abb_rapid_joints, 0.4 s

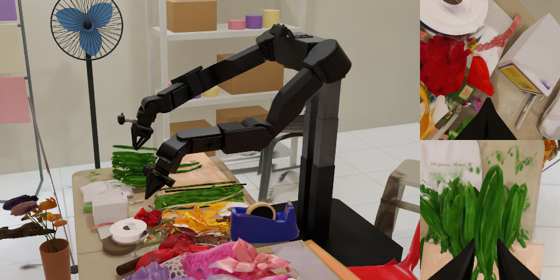R joints -64 14 72 -55 -68 -38 61, 638 -122 131, 37 1 -93, 0 -100 -1, 26. L joints 49 3 -4 39 24 39 -44, 672 211 75, 55 10 -83, 58 -76 29, 0. Camera 985 1688 821, -32 -88 -34, -94 34 0
T_ROB_R: MoveAbsJ [-63.9,13.7,72.1,-55.0,-68.1,-38.5,60.7], vmax, fine, tool0;
T_ROB_R: g_MoveTo 26.1;
T_ROB_L: MoveAbsJ [49.0,2.5,-3.9,39.2,24.4,38.9,-43.6], vmax, fine, tool0;
T_ROB_L: g_MoveTo 0.0;

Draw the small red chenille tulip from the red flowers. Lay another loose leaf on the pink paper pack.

T_ROB_R: MoveAbsJ [-64.4,14.1,72.5,-55.5,-67.8,-38.6,60.6], vmax, fine, tool0;
T_ROB_R: g_MoveTo 10.3;
T_ROB_L: MoveAbsJ [48.9,2.5,-3.9,39.4,24.4,38.9,-43.6], vmax, fine, tool0;
